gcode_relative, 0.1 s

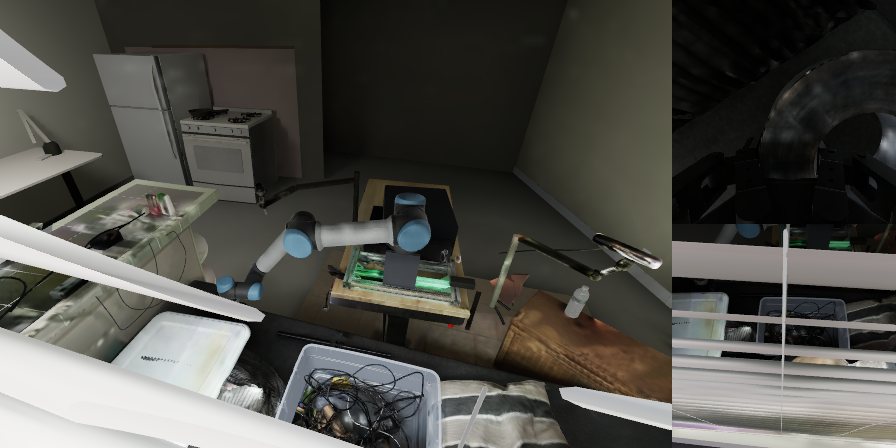R 231 -741 -259, -5 -1 -100, -82 -57 4, 40. Camera 1152 -27 990, -82 -20 -53, -23 97 0

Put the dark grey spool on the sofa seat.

G91 G1 X0.1 Y0.2 Z-1.9 A0.0 B0.0 C0.0 S0.0
